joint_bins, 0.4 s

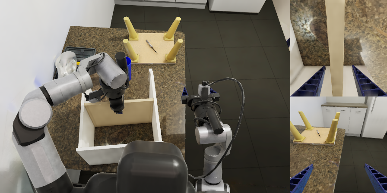R joints -23 -15 -8 -130 -16 72 -88, 534 -227 180, 95 13 -28, 14 -99 3, 103. L joints 51 162 74 -86 128 77 -57, 407 115 187, 0 0 -100, 99 15 0, 56. Camera -22 -12 1051, 49 2 -87, 6 -100 1

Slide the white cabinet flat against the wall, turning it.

128 128 128 128 128 128 128 255 131 128 127 125 126 123 127 139
